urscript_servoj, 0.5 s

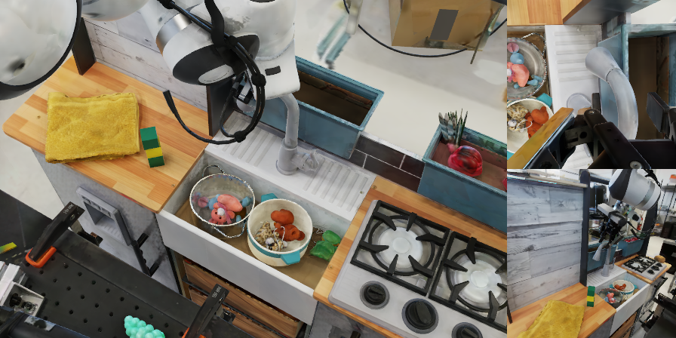R joints 2 41 0 -108 36 165 58, 701 26 214, 32 18 -93, 94 0 33, 50. Camera 138 -318 949, 46 30 -83, 54 -84 0
servoj([0.0408, 0.7096, 0.0039, -1.8795, 0.6223, 2.8772, 1.0070])
rq_move(114)

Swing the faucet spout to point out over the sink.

servoj([0.0443, 0.7461, 0.0016, -1.8440, 0.6313, 2.8768, 1.0150])
rq_move(113)
